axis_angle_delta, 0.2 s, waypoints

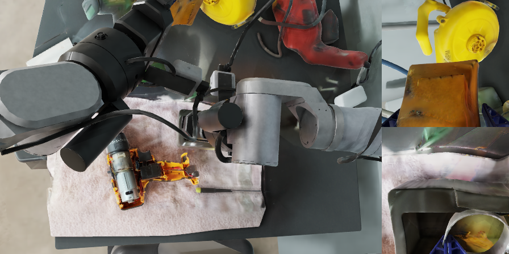R 278 22 52, 18 7 -98, -12 -99 -9, 3. L 438 111 277, 65 -59 -48, -40 26 -88, 72. Camera 146 203 874, 17 -19 -97, -4 -98 18

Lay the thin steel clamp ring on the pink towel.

right position: 0.2 0.4 3.7; rotation: 0.92 -0.23 0.30 1.4; gripper: 0.0
left position: 0.0 0.0 0.0; gripper: 3.1
